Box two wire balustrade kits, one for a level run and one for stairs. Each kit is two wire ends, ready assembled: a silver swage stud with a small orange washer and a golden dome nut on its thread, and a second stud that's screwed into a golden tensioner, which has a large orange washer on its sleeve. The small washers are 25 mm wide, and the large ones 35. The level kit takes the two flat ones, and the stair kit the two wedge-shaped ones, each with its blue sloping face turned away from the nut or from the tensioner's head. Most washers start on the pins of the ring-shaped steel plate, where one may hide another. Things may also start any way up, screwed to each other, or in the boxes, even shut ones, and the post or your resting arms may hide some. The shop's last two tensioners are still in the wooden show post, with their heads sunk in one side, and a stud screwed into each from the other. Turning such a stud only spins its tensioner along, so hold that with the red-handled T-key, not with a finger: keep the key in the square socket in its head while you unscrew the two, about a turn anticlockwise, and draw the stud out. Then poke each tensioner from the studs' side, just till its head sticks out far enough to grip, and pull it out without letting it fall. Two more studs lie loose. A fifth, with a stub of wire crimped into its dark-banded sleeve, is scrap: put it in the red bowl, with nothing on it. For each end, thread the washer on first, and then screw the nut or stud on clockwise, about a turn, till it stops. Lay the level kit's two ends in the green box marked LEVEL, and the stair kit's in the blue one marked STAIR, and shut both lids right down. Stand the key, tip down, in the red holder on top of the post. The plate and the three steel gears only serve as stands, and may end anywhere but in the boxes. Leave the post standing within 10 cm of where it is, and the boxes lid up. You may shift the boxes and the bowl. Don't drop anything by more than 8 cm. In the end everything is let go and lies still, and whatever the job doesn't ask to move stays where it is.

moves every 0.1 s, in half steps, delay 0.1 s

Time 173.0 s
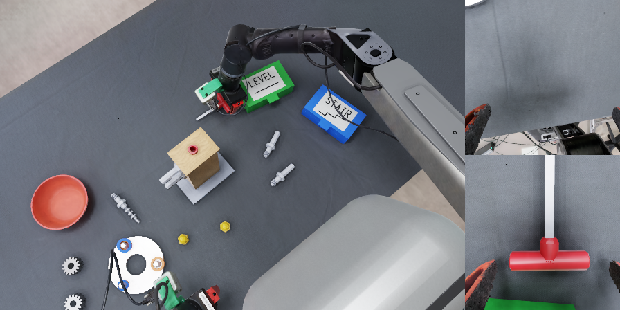C574 R494729353481597489446499584083 L482708225513597518581479555100

R498516496
R498506499
R502502501500502500465
R502502501500502500465
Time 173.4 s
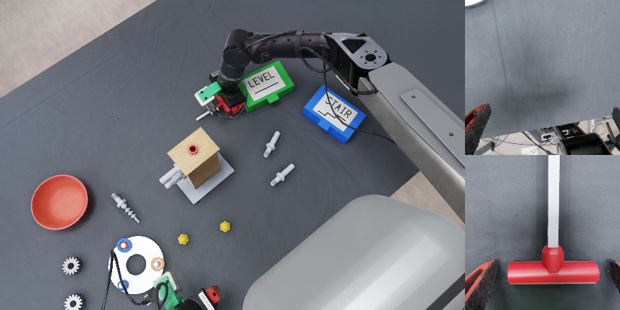C574 R494732352481597488446499584070 L482708225513597518581479555100

R502502501500500500478
R502502501500500500486
R502502501500500500486
R502502501500500500486
R503476502
R503452502
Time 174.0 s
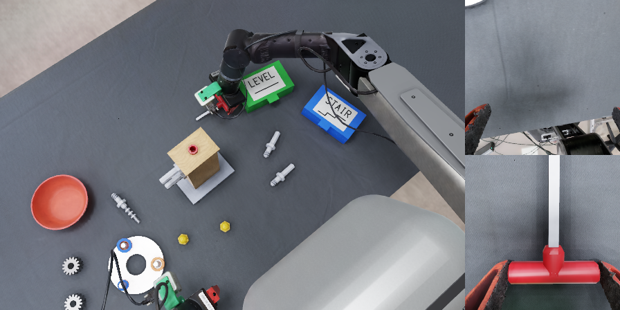C574 R494732352481597488446499584063 L482708225513597518581479555100

R500436503
R500426513
R501450511
R501474508
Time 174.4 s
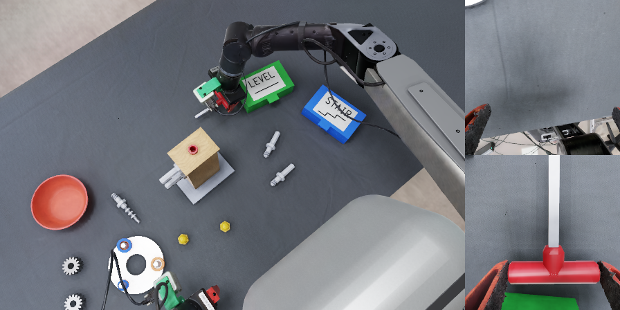C574 R494723351481597488445500584063 L482708225513597518581479555100

R502490504
R500494500
R500494500
R501496498
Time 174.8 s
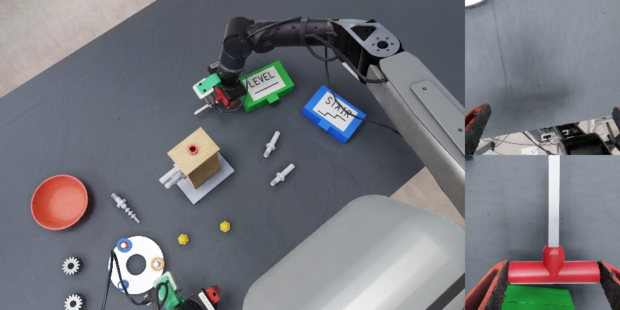C574 R494721352481597489446499584063 L482708225513597518581479555100

hold
hold
hold
hold
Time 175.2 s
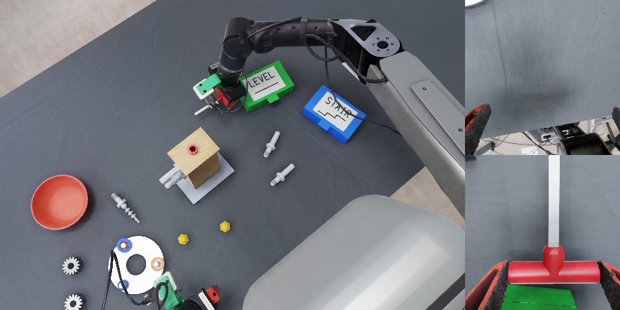C574 R494721352481597488445499584063 L482708225513597518581479555100

R501464496501502498490 L496496512516510492500
R500432490 L493492525532518484500
R498392483503502500490 L478488529548524487500
R500372477504506498490 L474488531559532489500
R501362473504504498490 L472488529562534498460
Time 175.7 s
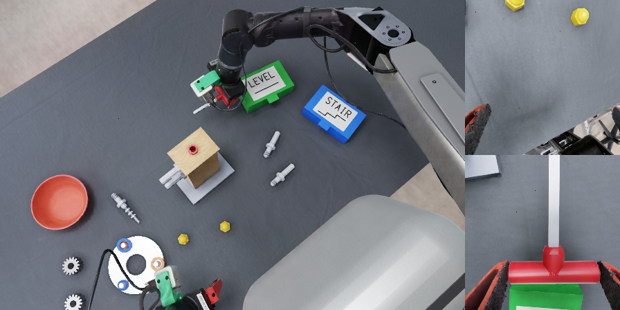C574 R495708347483598488448502585063 L483704233528587541586458528100

R499360474506504499490 L471492528565534504460
R498364473506504499490 L478492526566538513460
R499366469506502499490 L478494526567538518460
R496388462506502499490 L484492528569536522472
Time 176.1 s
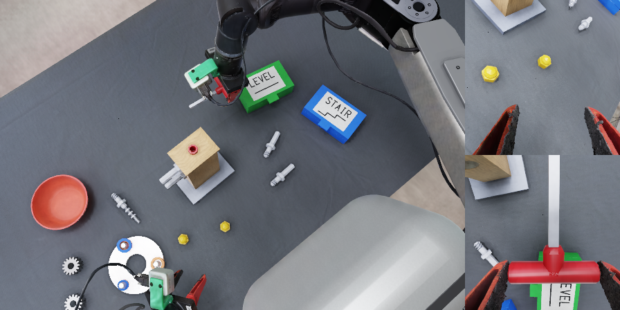C574 R495684340486598490452502588063 L480700241541560568590462479047

R494408455506500499490 L488494529572536525488
R497434445506500499490 L494494528572536530500
R499450439 L491496528574532532500
R499466419503500500490 L497492530577532534500
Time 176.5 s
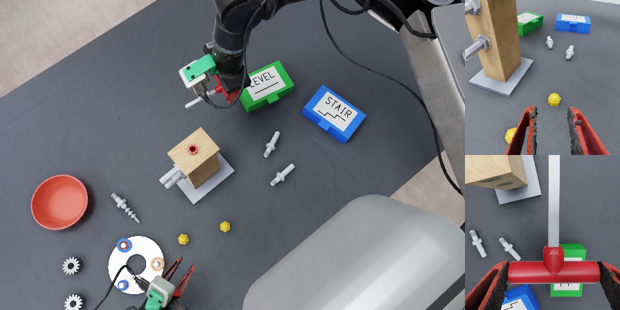C574 R496667330487599493455500589063 L477696248554526580581510442027

R500476404502502497490 L494494531576530533500
R502488383502498497490 L497490530579530535500
R503494371504498498490 L497490533580528537500
R503504368505498496490 L498488536579526535500
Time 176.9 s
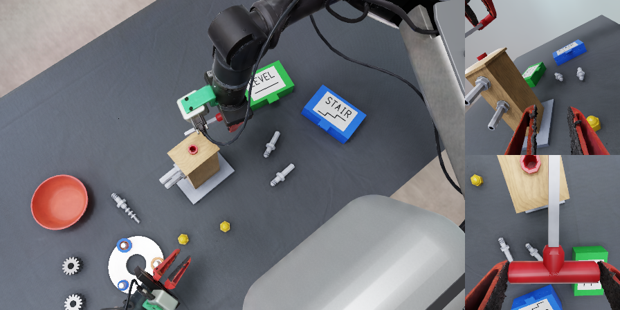C574 R497665312489599494459501591063 L475694252566501575563555445027

R501510370502498497490 L498486536582526535500
R502526383502496497490 L500484536583528533500
R502538396502496497490 L502486537583528533500
R502562406501498496490 L506486538575524527500
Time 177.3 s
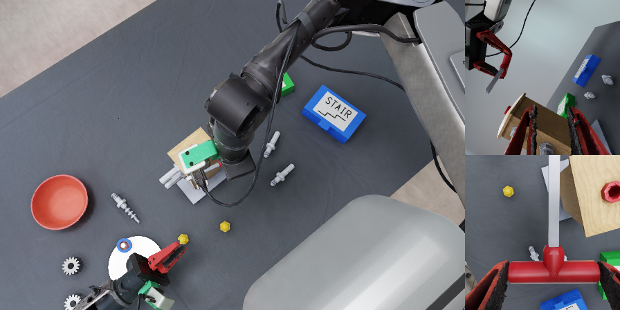C574 R499667291491600497462499592063 L474692256581480556536591480027

R503580407 L510486536564522522500
R506584416499498494490 L516486528535514510500
R507580422498498493490 L520486523510506503500
R505552448498496496490 L515492509
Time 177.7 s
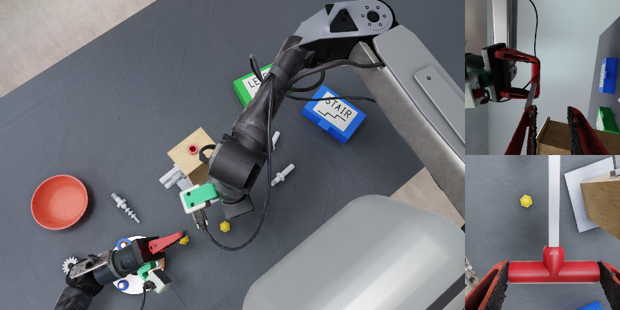C574 R499679277492600499464498593063 L476690262589474537524597510027

R505524471497496498490 L503496502
R500506490
hold
hold
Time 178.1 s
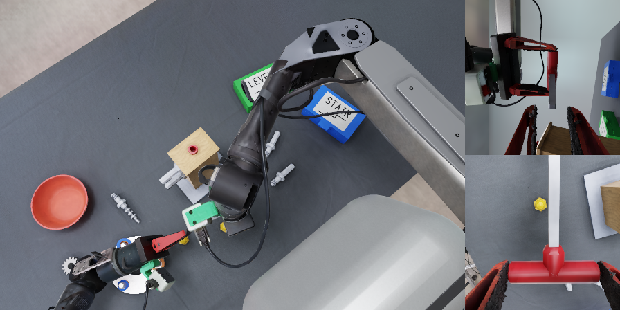C574 R500684271494600497462500593063 L478689262589474536524596510027

L519498515499500502500
L541496529496500502500
L549490528
L551486522498500499500
L539488515
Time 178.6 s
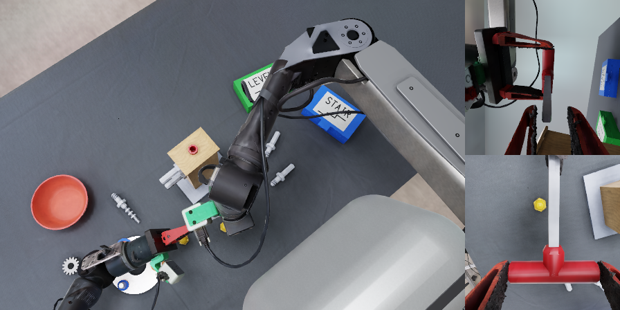C574 R499684271494600498462500593063 L484688267589476538523597508027

L525492509
L514496505
L506498502
L503500500500502500473
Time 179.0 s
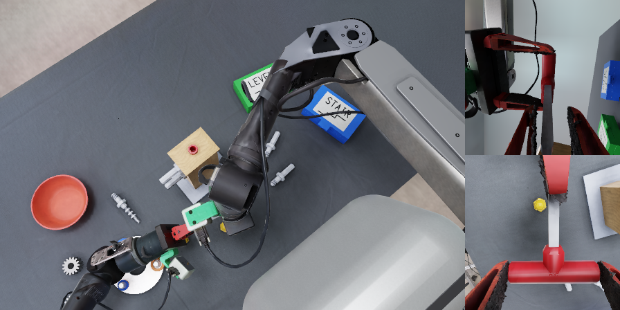C574 R499684271494600498462500593063 L488687268589476538523597508027

L503500500500500500473
L502500501500500500487
L502500501500500500495
L500500500500500500495
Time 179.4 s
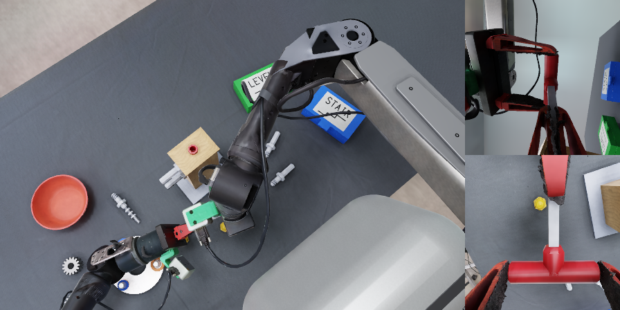C574 R500684271495600498462500593063 L488687268590476538522597508007

L503500500500500500495
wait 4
R500500500500500500518
R500500500500500500518
R500500500493500515513
R502500501487502530500
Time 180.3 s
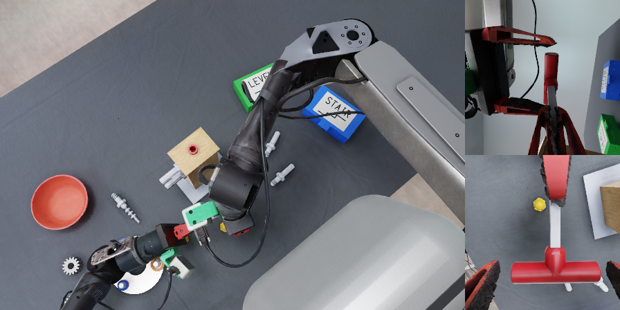C574 R499684271492600497462500592079 L488687269589477538522597508007

R510502507480502543500
R510502513477504550500
R516506512474506553500
R517510513474506551500
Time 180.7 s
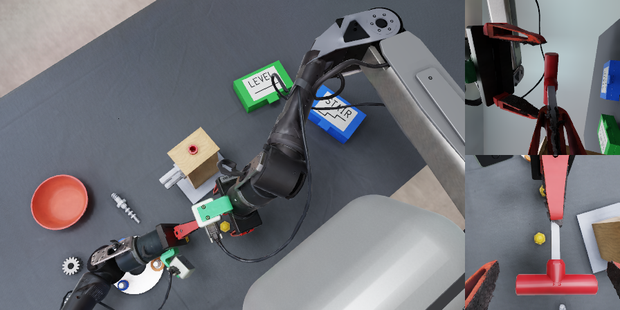C574 R496682269459590484461498592079 L488687269589477538522597508007

R520514513472506549500
R521516511472506549500
R523520513472506549500
R522524514472506549500
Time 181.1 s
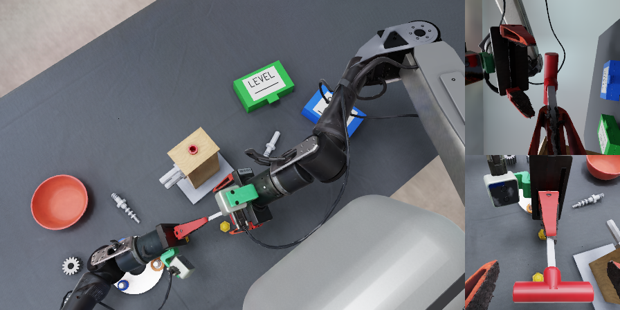C574 R496680270427561470461498592079 L488687269589477538522597508007

R523528513475508539500
R523530510478506529500
R515526507487504513500
R512524504496504499500
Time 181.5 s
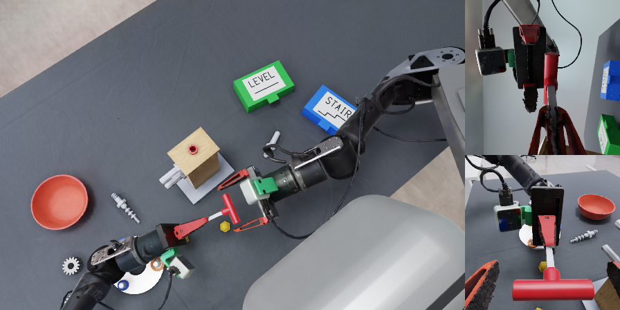C574 R498680271413532464462500592079 L488687269589477538522597508007

R506514502
R502508501
R500506503
R502504501
R502504501
